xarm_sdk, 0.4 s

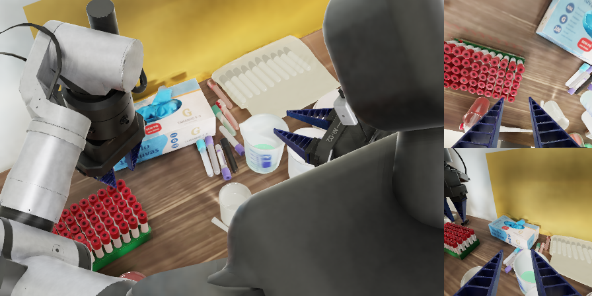R 358 -103 186, 84 52 -17, 53 -85 -3, 43. L 410 168 149, 5 0 -100, 42 -91 2, 39. Camera -130 260 977, 51 -26 -82, -45 -89 0
right.set_servo_cartesian([358.1, -102.5, 185.9, -170.8, -80.1, 22.7])
right.set_gripper_position(350)
left.set_servo_cartesian([410.3, 168.4, 148.5, 178.7, -2.6, 25.2])
left.set_gripper_position(322)

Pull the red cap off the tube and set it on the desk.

right.set_servo_cartesian([328.7, -65.0, 169.8, -167.6, -86.6, 26.9])
right.set_gripper_position(341)
left.set_servo_cartesian([378.1, 157.8, 129.9, 179.9, 0.2, 43.7])
left.set_gripper_position(316)
